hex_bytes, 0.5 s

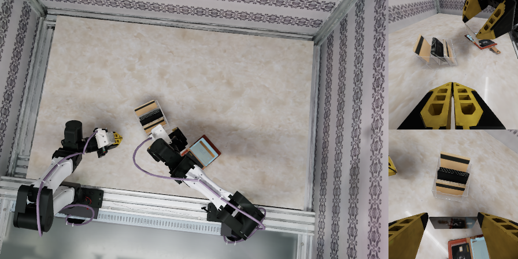R -115 1348 208, -30 75 59, 81 -13 57, 84. L -290 1378 212, 85 46 26, 30 -1 -95, 0. Camera 1451, 0 98 18, 100 0 0

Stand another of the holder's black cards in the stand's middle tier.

8777D68A17768529072467F97FE80380180980EFFF
